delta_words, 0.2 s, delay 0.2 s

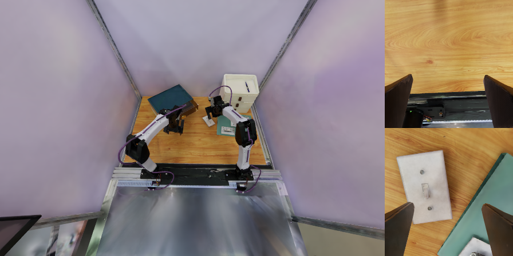R 177 865 627, -19 83 52, 93 -2 38, 85. L -136 809 432, 1 97 24, 99 1 -10, 85. Camera 954, 0 86 50, 100 0 0

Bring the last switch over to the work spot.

R left 25 down 5 near 8 tipnear 4 ccw 5 tipright 1 open 1 L right 0 tipaway 0
